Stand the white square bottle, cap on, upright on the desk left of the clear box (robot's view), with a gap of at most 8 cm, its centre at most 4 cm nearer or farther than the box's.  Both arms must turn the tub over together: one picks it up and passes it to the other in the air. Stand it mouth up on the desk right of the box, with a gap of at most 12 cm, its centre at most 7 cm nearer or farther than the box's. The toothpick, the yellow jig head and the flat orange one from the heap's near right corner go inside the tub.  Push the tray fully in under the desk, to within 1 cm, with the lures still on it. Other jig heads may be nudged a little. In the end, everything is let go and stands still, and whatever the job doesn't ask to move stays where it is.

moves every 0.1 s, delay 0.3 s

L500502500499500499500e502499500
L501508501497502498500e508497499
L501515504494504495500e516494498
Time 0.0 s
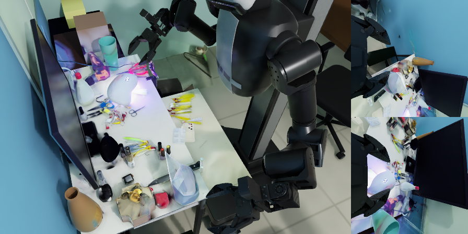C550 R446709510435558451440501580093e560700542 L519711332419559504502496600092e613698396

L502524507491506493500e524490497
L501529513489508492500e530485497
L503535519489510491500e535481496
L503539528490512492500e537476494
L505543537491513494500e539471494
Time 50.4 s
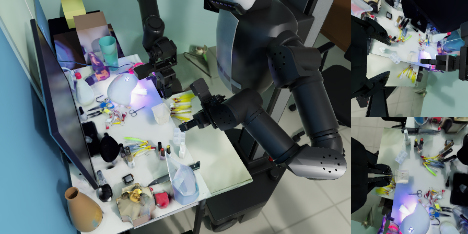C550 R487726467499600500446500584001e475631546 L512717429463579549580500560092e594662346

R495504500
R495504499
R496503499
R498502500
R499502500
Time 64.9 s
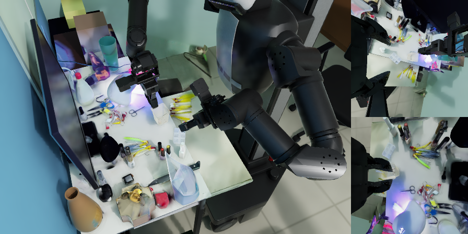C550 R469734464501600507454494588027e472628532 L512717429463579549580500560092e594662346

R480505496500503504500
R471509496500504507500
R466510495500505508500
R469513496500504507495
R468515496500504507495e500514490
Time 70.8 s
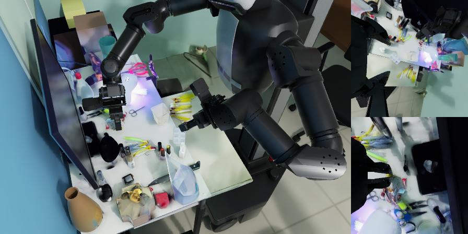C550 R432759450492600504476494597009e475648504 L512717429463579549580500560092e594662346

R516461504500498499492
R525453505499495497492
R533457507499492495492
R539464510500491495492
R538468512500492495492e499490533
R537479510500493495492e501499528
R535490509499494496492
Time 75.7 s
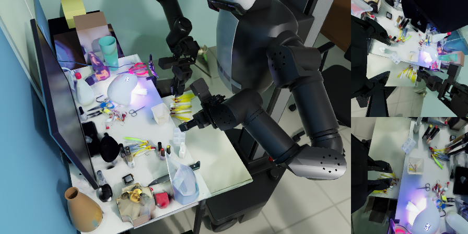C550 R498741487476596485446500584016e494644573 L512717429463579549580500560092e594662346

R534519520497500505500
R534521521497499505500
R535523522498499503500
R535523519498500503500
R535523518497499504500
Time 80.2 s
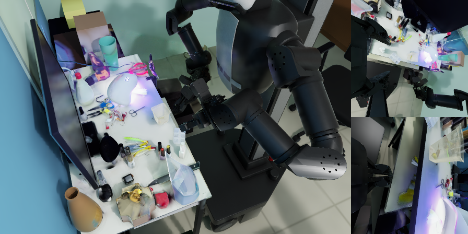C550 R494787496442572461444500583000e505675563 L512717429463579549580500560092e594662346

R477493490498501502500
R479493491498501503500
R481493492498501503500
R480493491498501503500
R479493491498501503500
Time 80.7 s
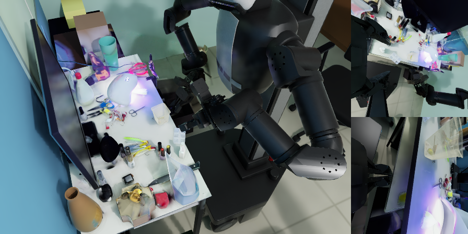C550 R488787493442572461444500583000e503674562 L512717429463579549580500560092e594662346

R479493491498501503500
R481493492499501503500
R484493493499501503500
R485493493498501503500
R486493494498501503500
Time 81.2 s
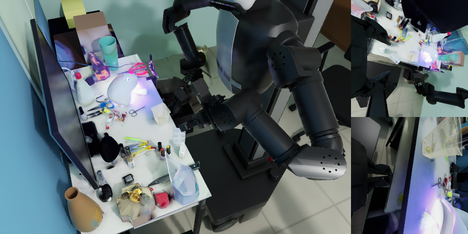C550 R486787492442572461444500583000e502674562 L512717429463579549580500560092e594662346

R486493494498501503500
R486493494498501503500
R486493494498501503500
R486493494498501503500
R486493494498501503500
R486493494498501503500
R486493494498501503500
R486493494498501503500
R486493494498501503500
R500492500498501503514
R514490505498501503506
R516494506
R523489509500500498517
R523476509500500499519
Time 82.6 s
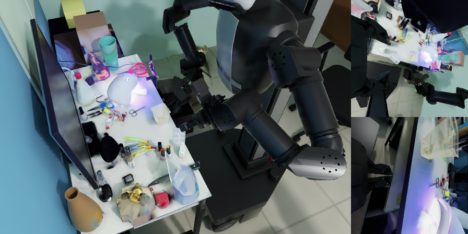C550 R486784492440570461445499583004e502673563 L512717429463579549580500560092e594662346

R525470510500500500538
R524468508500500500529
R515481505500500499519
R504494501500500499507
hold
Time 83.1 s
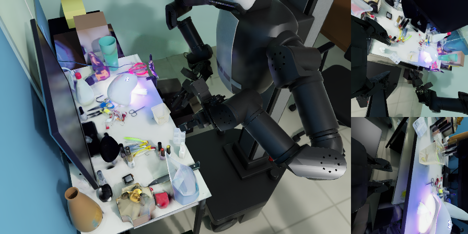C550 R497774497439569461445499583033e504670568 L512717429463579549580500560092e594662346

hold
hold
hold
hold
hold
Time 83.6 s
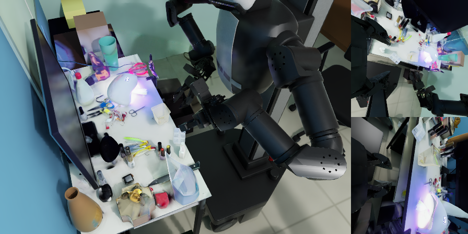C550 R499771498440570461445500584046e505667571 L512717429463579549580500560092e594662346

hold
hold
hold
hold
hold
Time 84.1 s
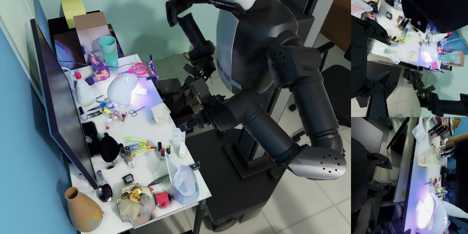C550 R499771498440570461445500583046e505667571 L512717429463579549580500560092e594662346

hold
hold
hold
hold
hold
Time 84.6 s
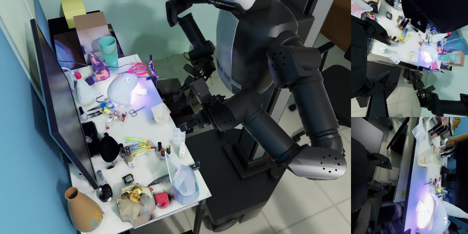C550 R499771498440570461445500583046e505667571 L512717429463579549580500560092e594662346

done
